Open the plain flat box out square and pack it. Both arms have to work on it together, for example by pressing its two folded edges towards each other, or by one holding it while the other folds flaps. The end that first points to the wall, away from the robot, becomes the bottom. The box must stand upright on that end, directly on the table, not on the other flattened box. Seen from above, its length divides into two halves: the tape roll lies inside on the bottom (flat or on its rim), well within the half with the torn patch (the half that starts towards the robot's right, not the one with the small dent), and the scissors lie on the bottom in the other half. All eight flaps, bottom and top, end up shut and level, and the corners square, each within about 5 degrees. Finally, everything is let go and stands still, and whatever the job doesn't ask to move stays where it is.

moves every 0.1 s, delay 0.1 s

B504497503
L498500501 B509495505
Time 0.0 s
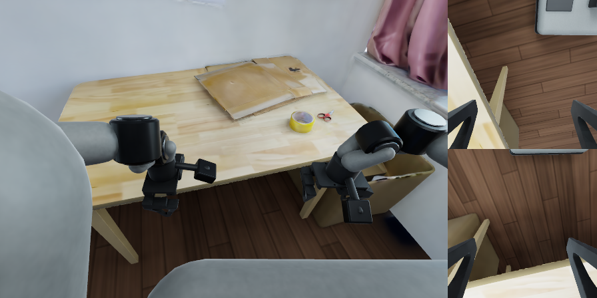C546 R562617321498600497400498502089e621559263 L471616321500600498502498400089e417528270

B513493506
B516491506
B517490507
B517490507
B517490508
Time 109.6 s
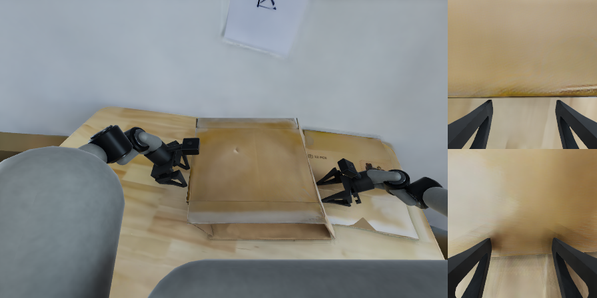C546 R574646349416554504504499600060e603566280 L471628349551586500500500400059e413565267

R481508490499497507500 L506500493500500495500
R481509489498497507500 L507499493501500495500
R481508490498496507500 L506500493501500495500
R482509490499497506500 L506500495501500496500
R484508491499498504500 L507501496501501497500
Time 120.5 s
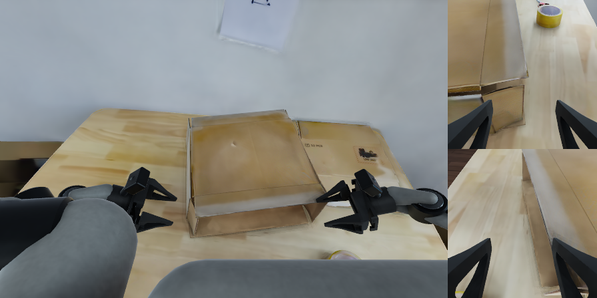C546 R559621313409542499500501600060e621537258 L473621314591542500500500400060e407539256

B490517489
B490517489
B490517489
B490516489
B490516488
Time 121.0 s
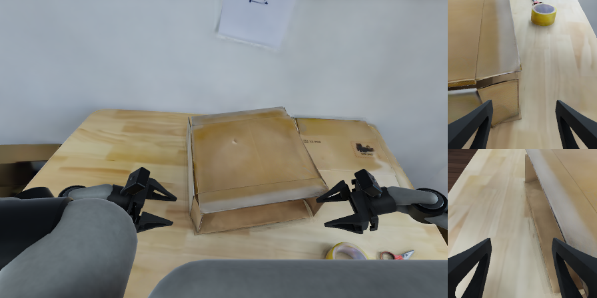C547 R558622313409542500500501600060e620538258 L472622314591542500500500400060e406539257

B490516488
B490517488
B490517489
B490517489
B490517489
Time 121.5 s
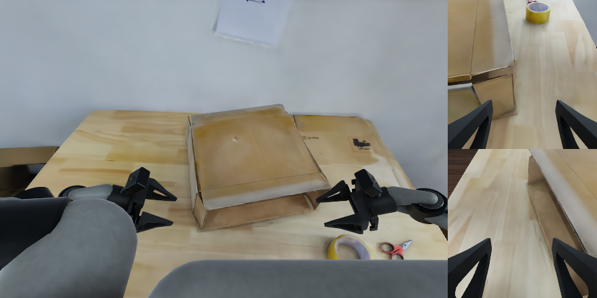C546 R553619314409542500501501600060e614535258 L467619315591542499499500400060e401537258

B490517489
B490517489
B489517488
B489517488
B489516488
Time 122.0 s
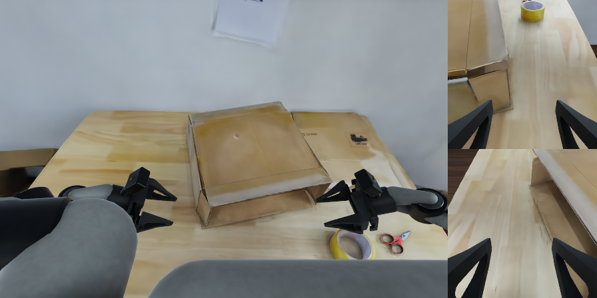C546 R559620312409542500501501600060e620536257 L473620314591542499499500400060e407538257

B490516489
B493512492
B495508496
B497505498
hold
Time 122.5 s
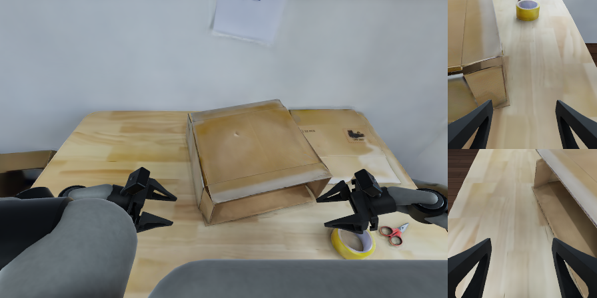C546 R558620315409542499499501600060e620536260 L472620315591542501501500400060e407537257

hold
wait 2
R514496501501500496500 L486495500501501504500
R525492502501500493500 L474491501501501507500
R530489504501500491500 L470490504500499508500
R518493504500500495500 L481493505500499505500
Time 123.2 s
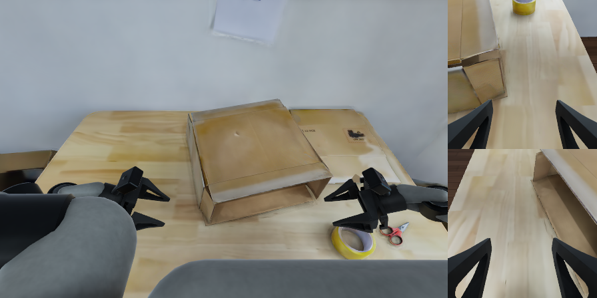C546 R566618316412548499499500600060e620532259 L465618315588548499499500400060e408531259

R514494503500500496500 L486495503500499504500
R514496502499500496500 L486495502500499504500
R514495503500501496500 L484495502500499504500
R513495504500501497500 L486495504501500504500
R511496503500501497500 L489497503
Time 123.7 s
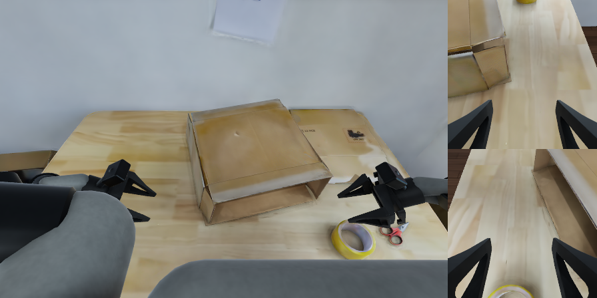C546 R571615316415553498498500600060e620527257 L459615315584554500500500400060e409524260

R509497503 L491498501500500502500
R509498503499501498500 L493499500
R507498503499501498500 L494498500500500502500
R507498504 L494498501
R507498503500501498500 L493498501
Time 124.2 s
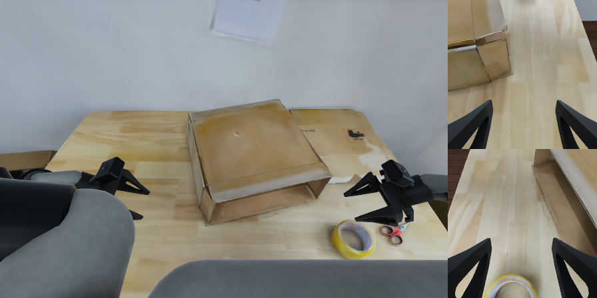C546 R574614316417555498498500600060e620526257 L456614316583556500500501400060e410521261

R507498503 L494499501500499501500
R506499503 L496499500
R504499503 L498499501
R502499502
R501499502
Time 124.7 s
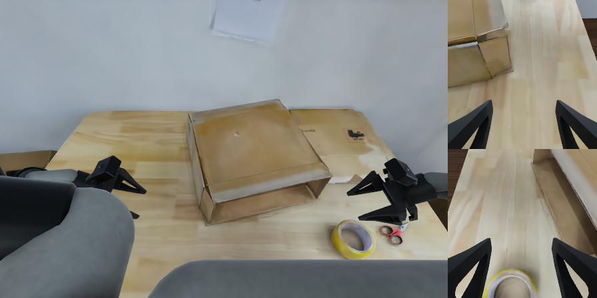C546 R575614316417556498498500600060e620525256 L454614316582557501500501400060e410520261

R501499502
R501500502
hold
B503498503
B507495506
B511492509
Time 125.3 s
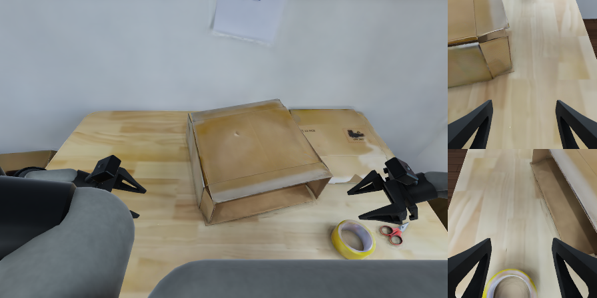C546 R576614317417556499498500600060e620525258 L454614316582557501501501400060e411520261

B514490508
B515488510
B515488510
B515488509
B515488509
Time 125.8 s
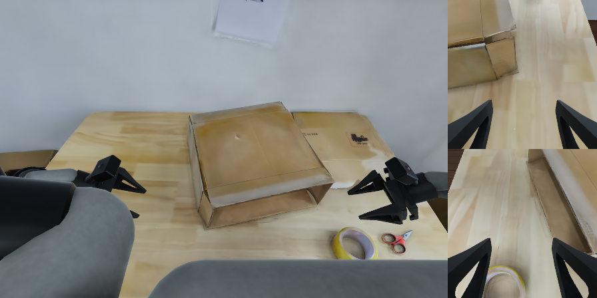C546 R579615316417556498498500600060e623526256 L457614315582557501501501400060e413521259

B515488509
B515488510
B514488510
B514488510
B514487509
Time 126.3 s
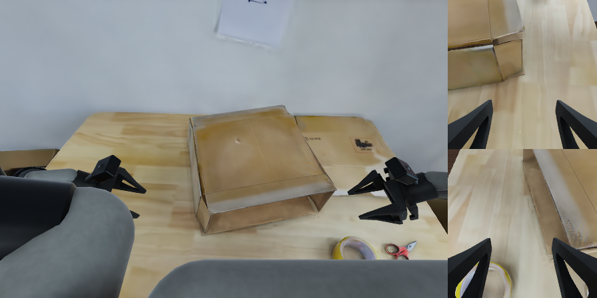C547 R577615317417556498498500600060e621526257 L455615315582557502501501400060e412521260

B515487509
B515487509
B515488509
B515488510
B514488510
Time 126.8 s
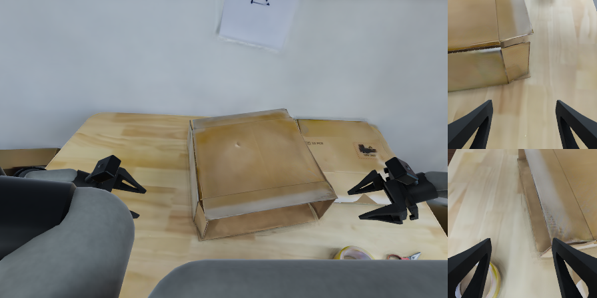C546 R573614316417556499499500600060e617525255 L451614315582557501500501400060e407521260

B514488510
B514488509
B515488509
B515488509
B515487509
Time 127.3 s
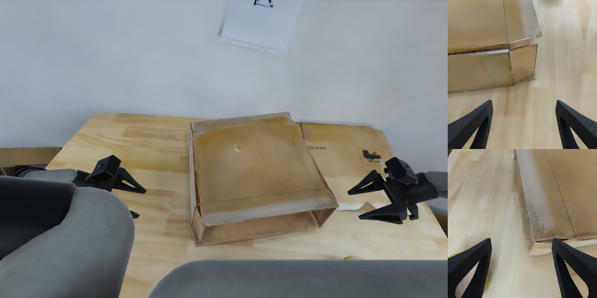C546 R574614317417556498498500600060e618525256 L452614315582557501501501400060e409520260

B515487510
B514487510
B514488510
B514488509
B511491506
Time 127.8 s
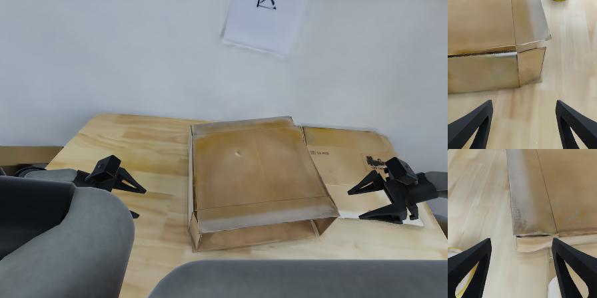C546 R576614316417556498498500600060e620526256 L454614315582557501501501400060e411521259

B507494503
B504496502
hold
hold
hold
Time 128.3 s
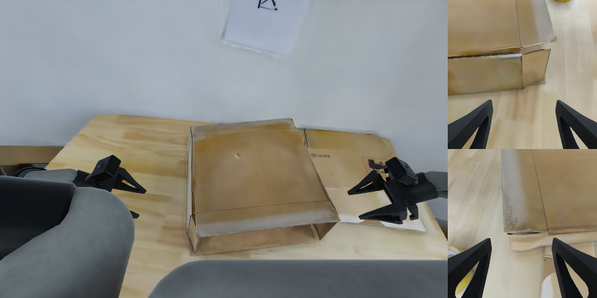C547 R579615312417556500500500600060e623527252 L457615313582557500499501400060e413522258

hold
R502502515500499499500 L505503509500499500500
R504505529500497499500 L510506517499497500500
R502505536501496501500 L514506521500497500500
R498506533501496502500 L515509517499497499500
R500509533500496501500 L517509517499497499500
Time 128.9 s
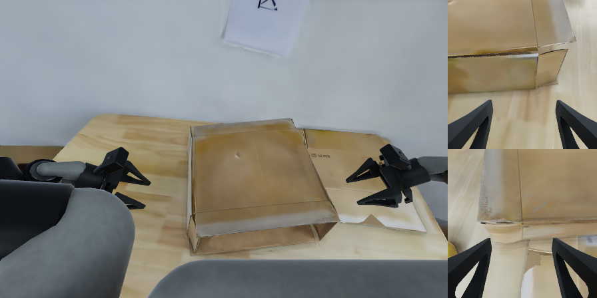C547 R582616325418558497496499600060e622534257 L460616321581558504503501400060e411528257

R500509532500497501500 L516508516499497499500
R496514529499497502500 L515511518499498498500
R495519528499497502500 L514516520499498498500
R494520524 L511518517500498498500
R491524521 L507524516
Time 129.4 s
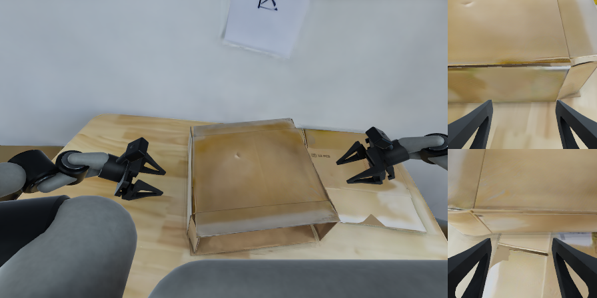C547 R583620341418557494492498600060e618548268 L466621331582557506507500400060e410547254

R490528519499499501500 L506526520500499498500
R489529517 L508523523500498496500e519556502
R489520508499498502500 L507510517501499497500e512525508
R491516507 L503505516
R494515508 L501509514
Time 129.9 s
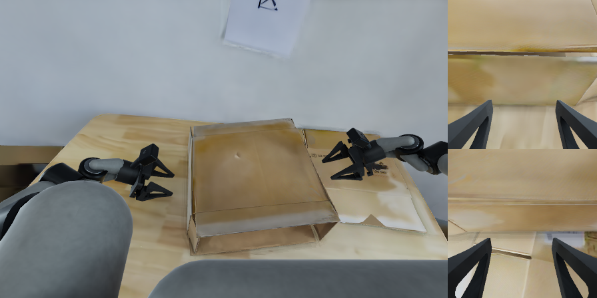C547 R580629350417555492491500600060e612560276 L468631339583555507508500400060e415571251

R495515508500500501500 L502512512
R494514505 L505511508
R492513503 L502509507
R494510502 L502506507501500499500
R496509501 L502505505
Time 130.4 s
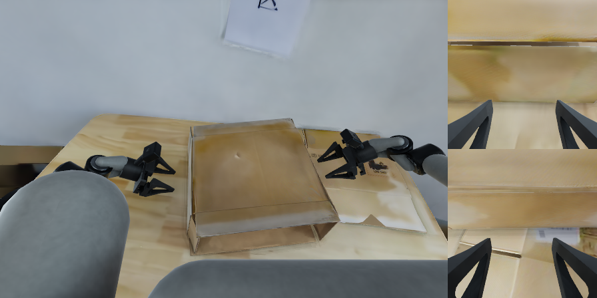C547 R579634354417555493492500600060e606565281 L468635344583555508509500400060e419576254

R497508501 L502506502
R497508501 L502506502
R496507501 L501505503
R496507501 L502505503
R497506500 L502504502
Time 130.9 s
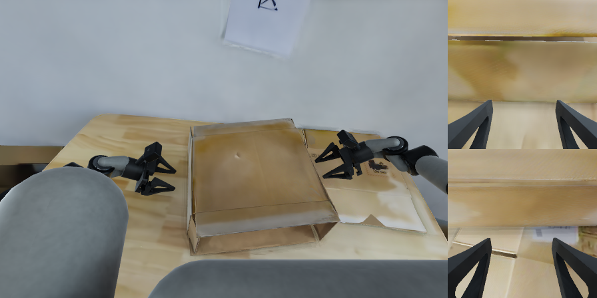C547 R579636355417555493492500600060e603567283 L468637345584554508510500400060e420578256

R497504499 L502503500
R498503498e496500504 L502502499
R499502498e496500504 L501502499
L501502499
R498498502 L501502499
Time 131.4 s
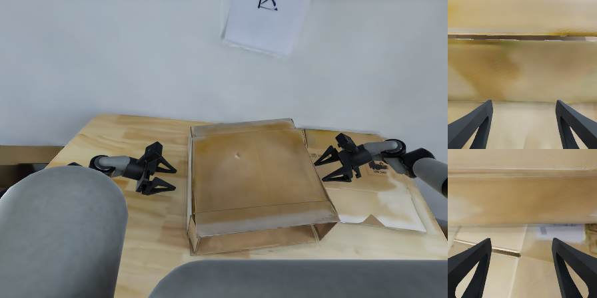C547 R579638354417555492491502600060e602568284 L468638345584554508509500400060e421579256

L501502500
hold
hold
hold
hold
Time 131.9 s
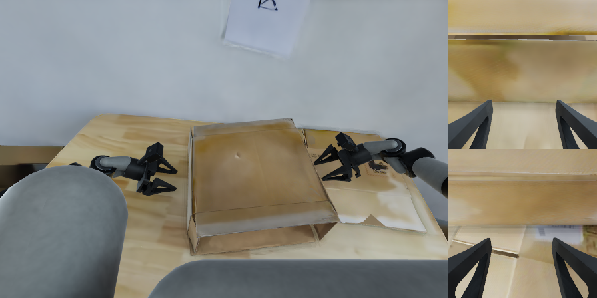C547 R579638354417555492491501600060e603566284 L469638345584554508509500400060e422579257

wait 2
R493493502501500496500 L505514502500501505500
R489487503501500492500 L509526504499501508500
R490483504501500491500 L511526506499499508500
R502484507501502491500 L507521508500498507500
R505493502500502494500 L502510507501498504500
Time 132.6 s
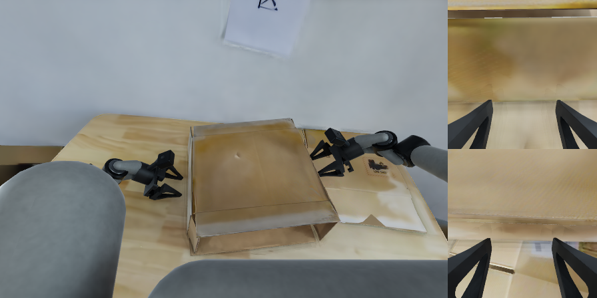C547 R573632356423563493490499599060e607560282 L472648345577564504506500400060e424582259

R498498499499501497500 L504506506501498502500
R494500498499501497500 L507507505
R492500497499500497500 L509508505500498502500
R496496501 L506507505
R498498501 L505504504
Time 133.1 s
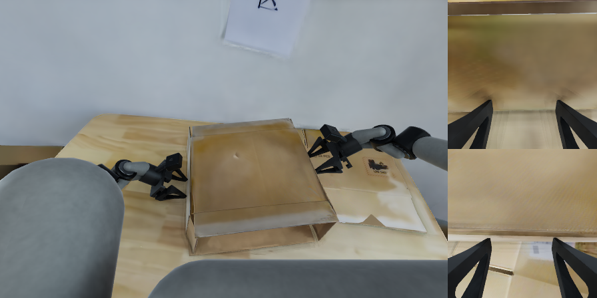C547 R570631356425566493490499599060e609555281 L475651347575566505506500400060e426583261

R496501499 L507503502
R495502498 L507503501
R495501498 L505502501
R493500498 L507501502
R491501498 L509501502
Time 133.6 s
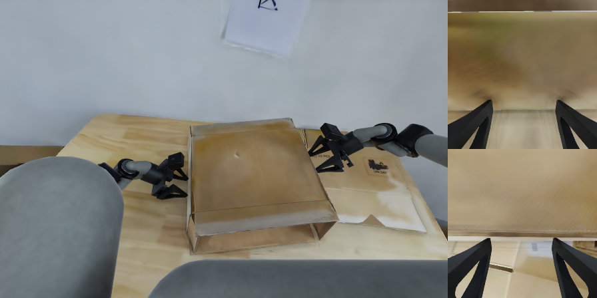C547 R570630356426567494491499600060e609554280 L475651348574567505507500400060e427583261

R490501498 L510501501
R492501498 L510501500
R492501498 L510501499
R493501498 L509501499
R493501498 L509501499
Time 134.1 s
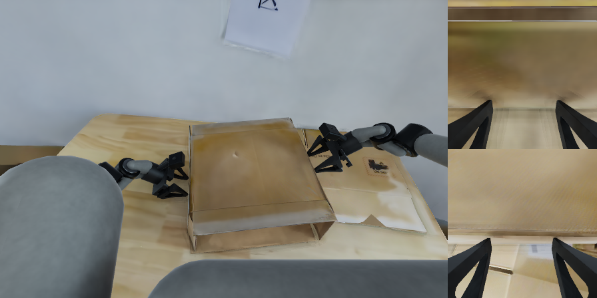C547 R569630356426567494492499600060e610554280 L476651348574567506508500400060e427583262

R493501498 L509500499
R493501498 L509501499
R494501498 L509501499
R496501498 L509500499
R497501499 L509500499
R497502499 L509500499
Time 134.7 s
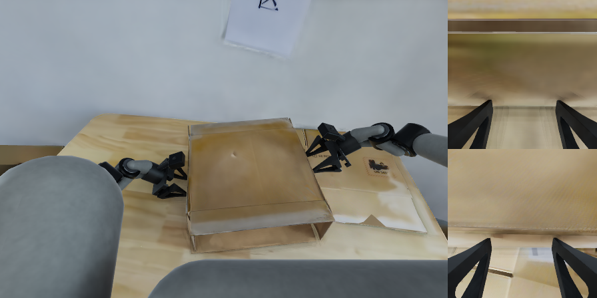C547 R568630355426567493491500600060e609554280 L476651348574568506508500400060e427583262

R498501500 L509500499
L509500499
L509501499
L509500499
R496502490500502500500 L505500495501502499500
R492502481500504500500 L501500491501504499500
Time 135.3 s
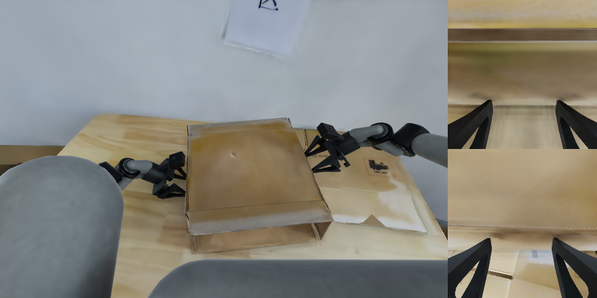C547 R567630355426567494492499600060e610553279 L475651348573568506508500400060e426583261

R493501476500504499500 L497500487500505499500
R499501478500505498500 L494500487500504499500
R501502478500505498500 L492500488500504499500
R500501479500505499500 L492499488499504499500
R500502481500505499500 L491498490499503499500
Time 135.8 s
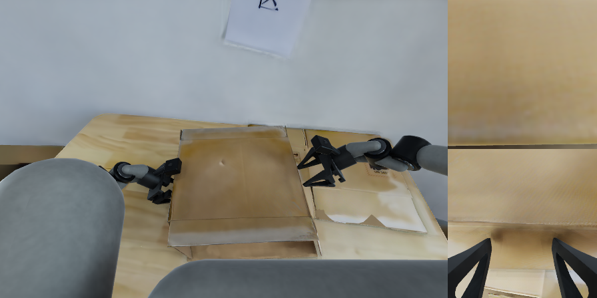C547 R560631342425566498497500600060e615547273 L473652342573568499499500400060e425582260

R501501485500504498500 L492498493500502499500
R503500489501504498500 L494499494500502499500
R506499496501503499500 L496500496
R507500497501503499500 L497499497
R507501497500503498500 L497499498500501499500
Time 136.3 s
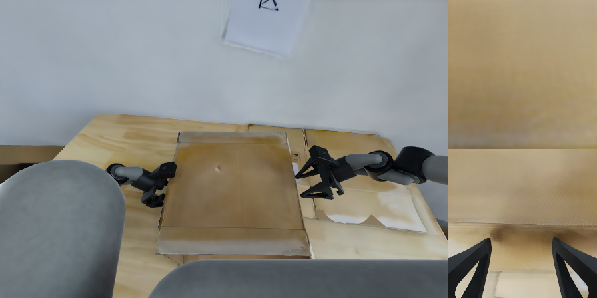C547 R557632336425566501501500600060e617544269 L470652339573568497496500400060e423580259

R504501495 L497498498
R506501497 L497498498
R507500498 L497498499
R507501498501502498500 L497499499501500499500
R507501498501503498500 L498499499
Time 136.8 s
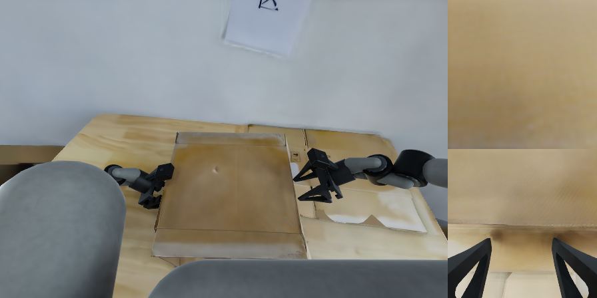C547 R555632333424565502503501600060e618543268 L468652338573568496494500400060e423580258

R507501498501502498500 L498498499
R508501499 L499498500
R509501501 L500498500
R509501502
R508501503
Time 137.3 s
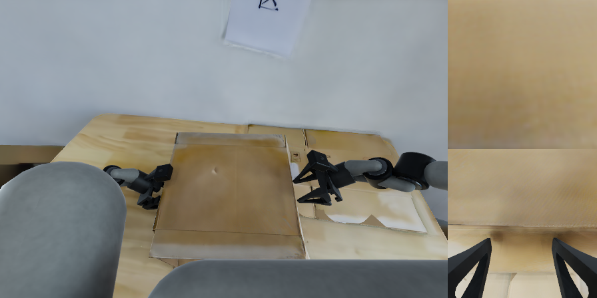C547 R554632332424565502503500600060e618542267 L468652337574568495494500400060e423580258

R509501503
R508501502
R507501503
R504501502
hold
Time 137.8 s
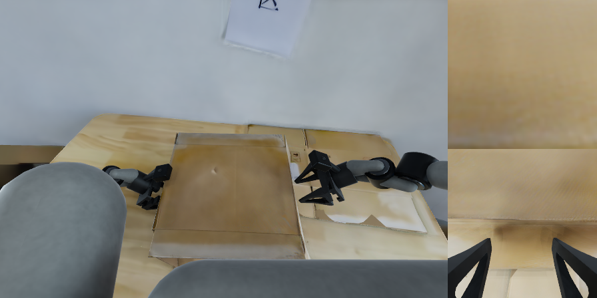C547 R555632332425566503504500600060e618542267 L468652338574567496494500400060e422580258

hold
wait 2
R509511502 L487494504
R518521504500502500500 L473488507500501499500
R516519502 L473492506
R507525497 L483482507
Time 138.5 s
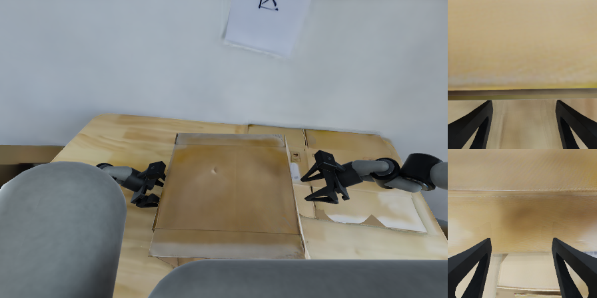C547 R564637335428569507509499600060e618545268 L460649339574567496494500400060e421578258

R501529499 L492471504
R499524499 L494477503
R497523496 L494481503
R495523499 L502480501
R495519499 L503485500
